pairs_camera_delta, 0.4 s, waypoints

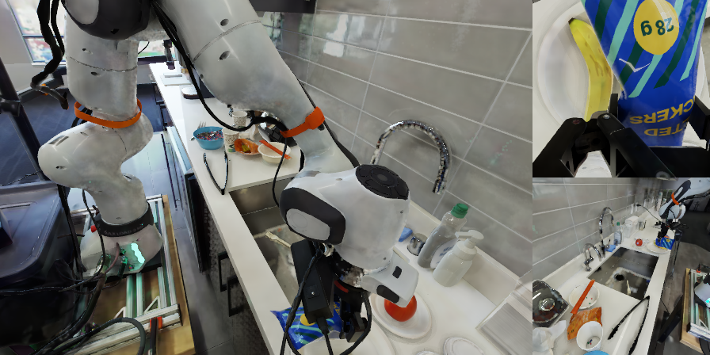R 149 286 530, 0 83 56, -9 -56 83, 64. Camera 810, 5 -83 -56

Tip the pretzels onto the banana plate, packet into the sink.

position x=+1 y=+0 z=+2 rotation rx=+0.5 ry=-0.4 rz=-0.2 grip=-1
